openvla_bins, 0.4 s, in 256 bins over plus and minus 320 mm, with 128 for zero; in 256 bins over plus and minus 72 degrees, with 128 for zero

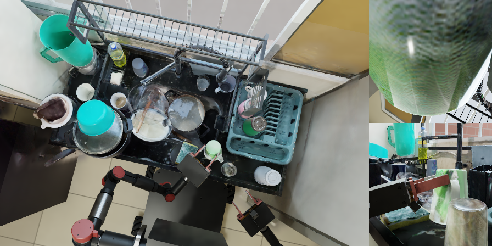R 253 337 1222, -60 -80 -8, 79 -61 8, 70. L 117 138 1289, 65 -75 -14, -72 -66 23, 66. Camera 1422, 0 -12 -99

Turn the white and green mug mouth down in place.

128 128 128 128 128 128 255 129 139 135 140 120 128 93
